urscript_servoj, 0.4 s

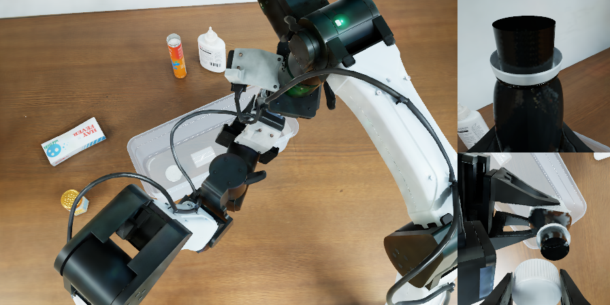R joints 26 110 122 -88 -2 -52, 363 -71 261, 21 12 -97, 96 -21 18, 31. L joints -45 113 42 71 -20 16, 397 -45 169, 92 -40 -1, -38 -88 -26, 34. Camera 25 28 894, 37 -1 -93, -6 -100 -1
servoj([0.4485, 1.9176, 2.1232, -1.5400, -0.0264, -0.9040]) # right
rq_move(177) # right
servoj([-0.7769, 1.9679, 0.7281, 1.2424, -0.3410, 0.2871]) # left
rq_move(170) # left

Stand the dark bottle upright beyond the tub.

servoj([0.3622, 1.9392, 1.9371, -1.3872, -0.1368, -1.1106]) # right
rq_move(211) # right
servoj([-0.3656, 1.8659, 0.8031, 1.0133, 0.4098, 0.2366]) # left
rq_move(203) # left
